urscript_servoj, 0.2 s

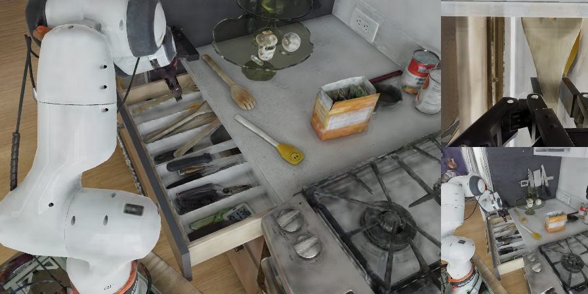R joints 36 35 -1 -106 -19 149 -106, 563 371 -83, 21 -7 -97, -40 -92 -2, 23. Camera -99 -367 762, 51 42 -75, 65 -76 1
servoj([0.6294, 0.6167, -0.0153, -1.8481, -0.3374, 2.5957, -1.8478])
rq_move(187)

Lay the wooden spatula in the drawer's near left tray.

servoj([0.6914, 0.6180, -0.0784, -1.8935, -0.4109, 2.6572, -1.7531])
rq_move(255)
